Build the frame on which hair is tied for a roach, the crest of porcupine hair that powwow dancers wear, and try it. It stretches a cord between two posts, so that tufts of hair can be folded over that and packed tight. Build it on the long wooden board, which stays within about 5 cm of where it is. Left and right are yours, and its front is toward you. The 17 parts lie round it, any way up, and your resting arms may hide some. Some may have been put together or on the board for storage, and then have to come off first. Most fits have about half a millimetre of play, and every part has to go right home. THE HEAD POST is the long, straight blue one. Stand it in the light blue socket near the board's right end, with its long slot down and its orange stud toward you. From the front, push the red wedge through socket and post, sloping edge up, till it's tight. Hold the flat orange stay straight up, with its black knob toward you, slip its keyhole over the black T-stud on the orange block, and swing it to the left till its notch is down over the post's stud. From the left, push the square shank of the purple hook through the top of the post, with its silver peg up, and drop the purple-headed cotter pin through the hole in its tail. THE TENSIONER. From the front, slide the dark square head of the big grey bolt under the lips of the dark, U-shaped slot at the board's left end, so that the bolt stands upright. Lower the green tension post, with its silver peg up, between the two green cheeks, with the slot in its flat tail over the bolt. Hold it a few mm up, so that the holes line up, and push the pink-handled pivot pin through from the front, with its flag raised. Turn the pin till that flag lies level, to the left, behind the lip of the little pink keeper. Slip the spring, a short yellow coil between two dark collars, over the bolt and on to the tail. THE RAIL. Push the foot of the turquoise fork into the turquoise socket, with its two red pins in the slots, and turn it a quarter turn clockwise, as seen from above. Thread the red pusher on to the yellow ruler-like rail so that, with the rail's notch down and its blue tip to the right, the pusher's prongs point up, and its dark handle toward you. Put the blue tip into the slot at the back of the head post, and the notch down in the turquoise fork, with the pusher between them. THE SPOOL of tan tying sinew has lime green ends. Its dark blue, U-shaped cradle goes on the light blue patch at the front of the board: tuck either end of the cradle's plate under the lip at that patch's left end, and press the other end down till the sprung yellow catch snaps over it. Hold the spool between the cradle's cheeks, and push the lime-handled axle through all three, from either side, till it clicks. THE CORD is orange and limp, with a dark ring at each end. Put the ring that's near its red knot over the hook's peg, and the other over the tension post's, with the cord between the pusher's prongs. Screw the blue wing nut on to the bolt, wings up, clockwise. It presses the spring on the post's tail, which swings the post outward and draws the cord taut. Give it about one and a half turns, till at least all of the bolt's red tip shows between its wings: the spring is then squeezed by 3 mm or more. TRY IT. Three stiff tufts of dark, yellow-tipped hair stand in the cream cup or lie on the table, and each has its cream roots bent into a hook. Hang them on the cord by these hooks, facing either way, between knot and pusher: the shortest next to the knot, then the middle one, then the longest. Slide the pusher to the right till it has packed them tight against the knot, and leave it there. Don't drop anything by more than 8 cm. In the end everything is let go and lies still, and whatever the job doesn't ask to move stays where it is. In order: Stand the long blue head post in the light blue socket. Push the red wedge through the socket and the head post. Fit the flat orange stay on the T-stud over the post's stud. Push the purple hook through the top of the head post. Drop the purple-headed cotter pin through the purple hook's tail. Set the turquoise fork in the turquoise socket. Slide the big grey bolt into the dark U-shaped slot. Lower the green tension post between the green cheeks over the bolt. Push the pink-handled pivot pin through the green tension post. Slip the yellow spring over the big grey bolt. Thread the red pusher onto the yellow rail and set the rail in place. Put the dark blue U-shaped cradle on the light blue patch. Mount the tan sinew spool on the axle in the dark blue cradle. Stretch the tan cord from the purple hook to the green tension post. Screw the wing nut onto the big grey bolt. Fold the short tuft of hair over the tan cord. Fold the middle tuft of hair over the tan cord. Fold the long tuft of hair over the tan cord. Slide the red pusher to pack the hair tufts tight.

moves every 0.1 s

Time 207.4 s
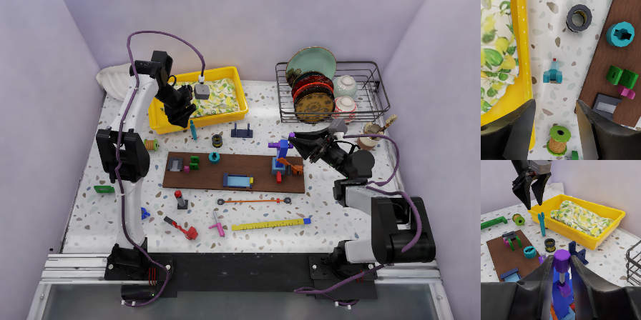C562 R540685371422481560560503580017 L457710404548587511523500403046

R500503499
R500504499
R500504499
R500503499
